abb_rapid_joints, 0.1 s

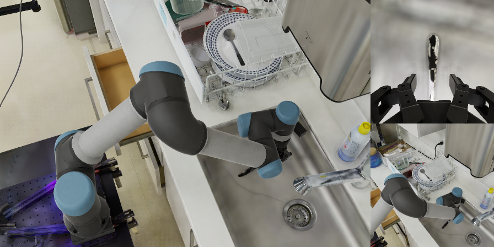R joints -189 -45 87 -133 -90 -23, 702 20 -109, 0 0 -100, 23 -97 0, 52. Camera 132 -587 1419, 17 47 -86, 94 -34 0
MoveAbsJ [-189.4,-44.8,87.5,-132.7,-89.9,-22.5], vmax, fine, tool0;
g_MoveTo 51.9;

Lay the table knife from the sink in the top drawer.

MoveAbsJ [-189.4,-44.3,87.4,-132.9,-89.9,-22.6], vmax, fine, tool0;
g_MoveTo 52.1;
